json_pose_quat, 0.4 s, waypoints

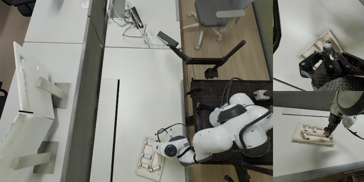R 457 213 56, 0 0 -100, -55 83 0, 23. Camera 649 151 1325, 0 -30 -95, -100 -1 0
{"arm": {"position": [0.457, 0.213, 0.056], "rotation": [0.002, -0.289, 0.957, 0.001], "gripper": 0.023}}

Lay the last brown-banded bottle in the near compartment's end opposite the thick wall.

{"arm": {"position": [0.454, 0.212, 0.056], "rotation": [-0.002, -0.290, 0.957, -0.003], "gripper": 0.001}}
